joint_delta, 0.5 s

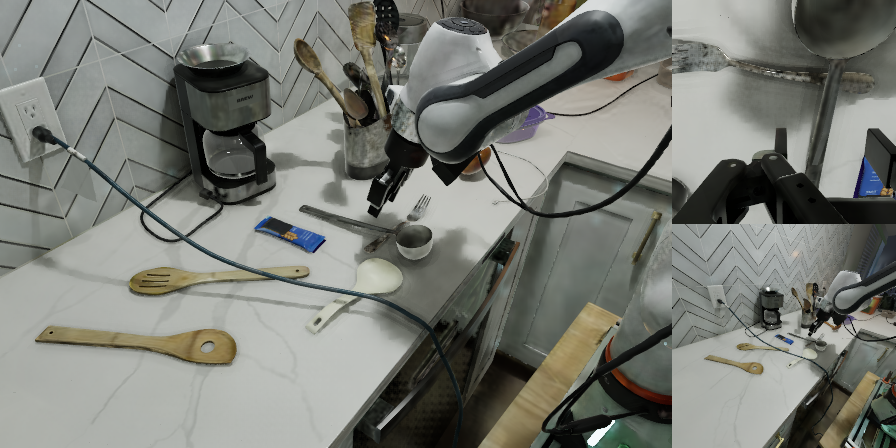R joints 7 -19 -3 -153 6 151 -13, 468 38 78, 27 8 -96, -21 98 2, 56. Camera 2 641 614, 55 -57 -61, -72 -70 1

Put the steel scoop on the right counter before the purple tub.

R490549529560469447551501
